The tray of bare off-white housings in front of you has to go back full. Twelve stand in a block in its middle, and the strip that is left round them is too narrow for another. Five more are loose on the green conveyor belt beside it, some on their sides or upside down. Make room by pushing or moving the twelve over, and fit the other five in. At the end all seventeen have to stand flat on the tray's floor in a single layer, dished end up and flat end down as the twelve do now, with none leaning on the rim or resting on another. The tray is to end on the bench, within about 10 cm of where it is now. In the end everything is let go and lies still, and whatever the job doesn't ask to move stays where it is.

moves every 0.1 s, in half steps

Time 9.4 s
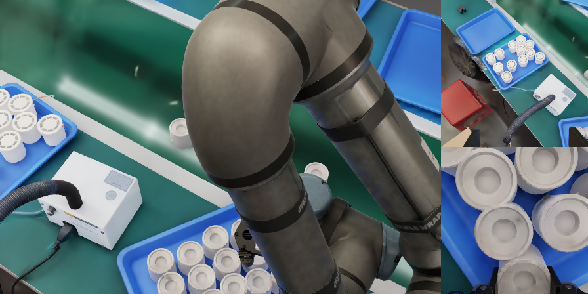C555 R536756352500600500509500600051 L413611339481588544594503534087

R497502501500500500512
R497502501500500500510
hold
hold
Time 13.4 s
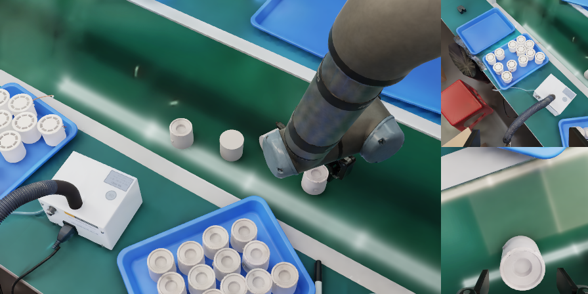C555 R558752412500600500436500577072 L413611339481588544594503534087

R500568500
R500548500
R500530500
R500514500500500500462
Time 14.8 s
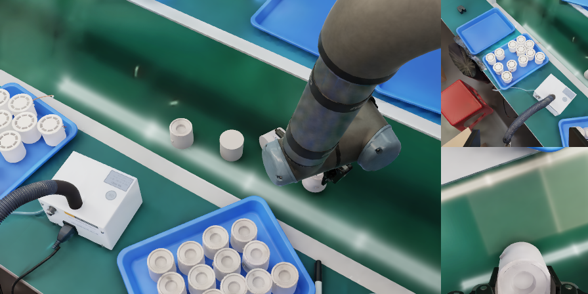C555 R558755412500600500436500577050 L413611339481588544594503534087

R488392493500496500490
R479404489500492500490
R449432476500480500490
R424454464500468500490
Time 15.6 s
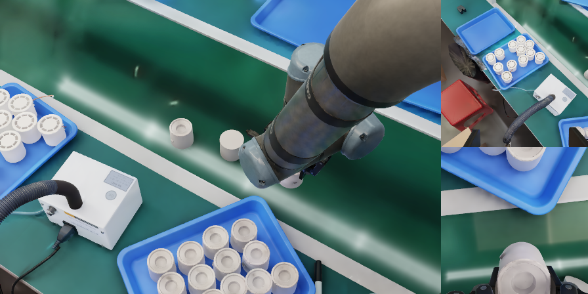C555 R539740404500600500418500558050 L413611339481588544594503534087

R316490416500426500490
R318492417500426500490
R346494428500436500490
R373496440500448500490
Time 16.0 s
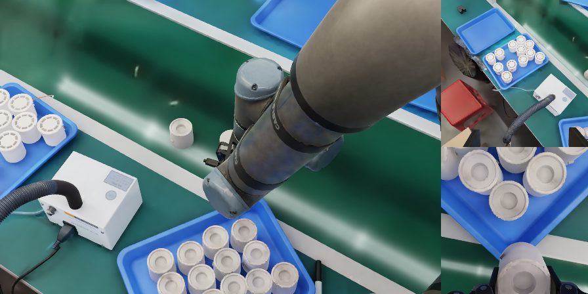C555 R518740395500600500405500531050 L413611339481588544594503534087

R414498457500464500490
R445498475500478500490
R469498485500488500490
R483498493
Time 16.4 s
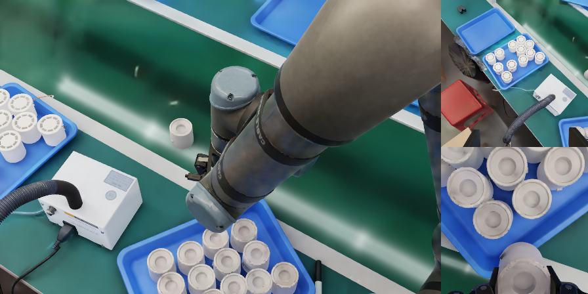C555 R510739391500600500402500520050 L413611339481588544594503534087

R491498496
R494498498
hold
hold
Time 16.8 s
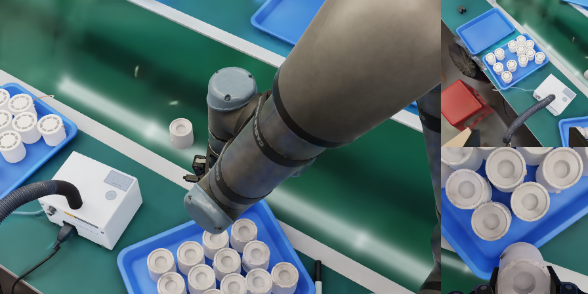C555 R510739390500600500402500519050 L413611339481588544594503534087

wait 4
R505522498
R509544495
R518560488
R528568479
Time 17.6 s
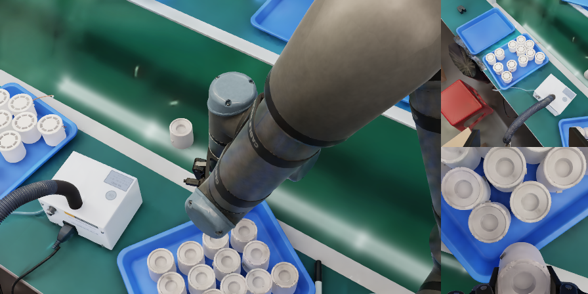C555 R510743390500600500402500519050 L413611339481588544594503534087

R537554470
R544538462
R549528462
R550522464
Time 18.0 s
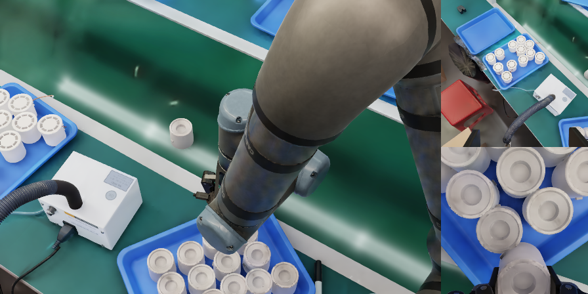C555 R514748387500600500402500519050 L413611339481588544594503534087

R548532479
R546544493
R535548500
R525548502
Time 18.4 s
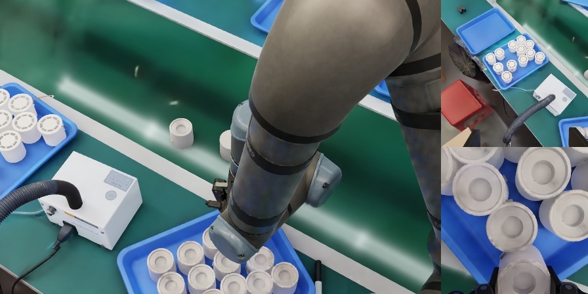C555 R519752385500600500402500519050 L413611339481588544594503534087

R517536501
R511524500
R506514500500500500514
R504508500500500500512
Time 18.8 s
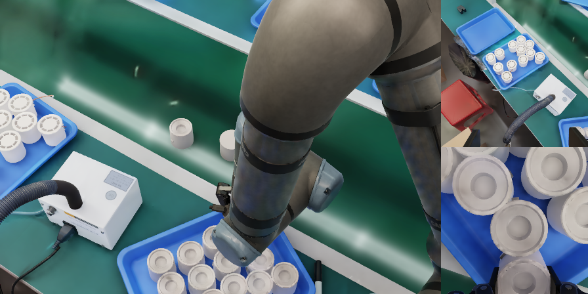C555 R521755385500600500402500519050 L413611339481588544594503534087

R503506499500500500512
R503504499500500500512
R503504499500500500510
hold
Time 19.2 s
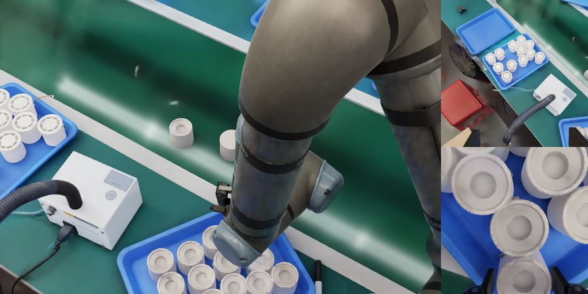C555 R521756385500600500402500519062 L413611339481588544594503534087

hold
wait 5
R500478500
R500458500
R497416503
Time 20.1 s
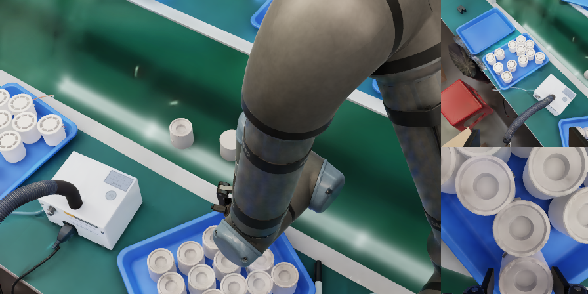C555 R521755385500600500402500519062 L413611339481588544594503534087

R496382505
R489386515500498500525
R484398523500496500525
R466432551500490500525
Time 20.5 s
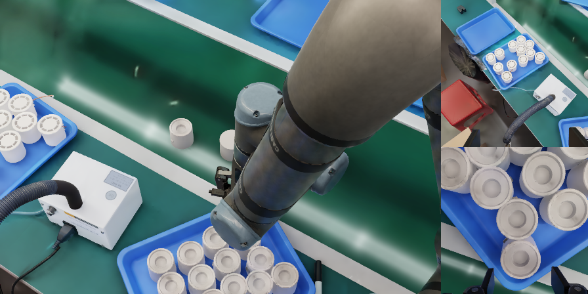C555 R520743385500600500402500519062 L413611339481588544594503534087

R448458578500486500525
R424478613500480500515
R405492642500476500500
R393500661500472500500
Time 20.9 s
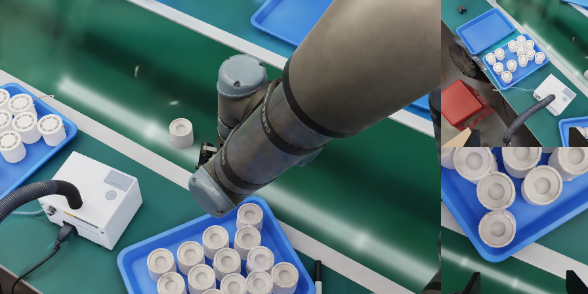C555 R512738398500600500401500511087 L413611339481588544594503534087

R386504673500468500500
R381506680500468500500
R379506684500466500500
R381506680500468500500
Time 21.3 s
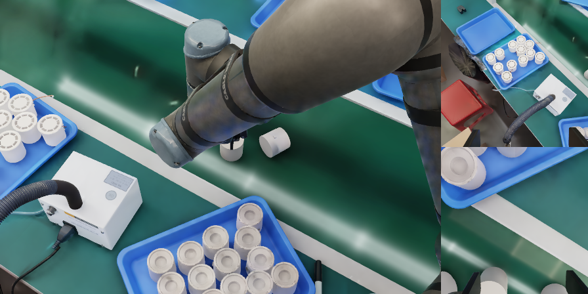C555 R498739419500600500400500497087 L413611339481588544594503534087

R384506677500468500500
R402504650500474500500
R419504624502478501500
R445502583502484501500
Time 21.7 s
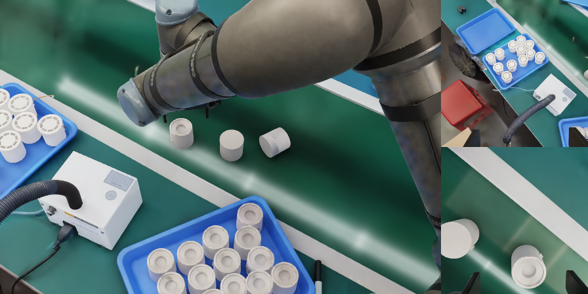C555 R487739436500600500401500487087 L413611339481588544594503534087

R467502551500490500500
R482502527
R492500514
R495500507
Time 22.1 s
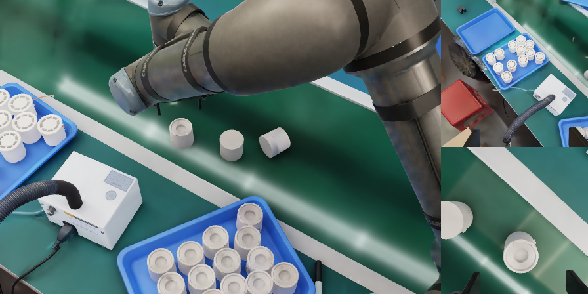C555 R483739442500600500402500483087 L413611339481588544594503534087

R498500504
hold
hold
hold
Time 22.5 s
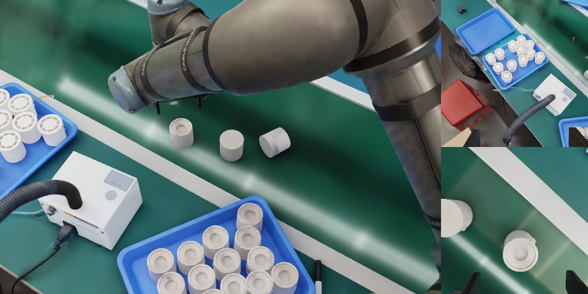C555 R482739443500600500402500482087 L413611339481588544594503534087

hold
R500516500
R500532500
R500566500502500501485
R500594500502500501485
R500600500500500500485
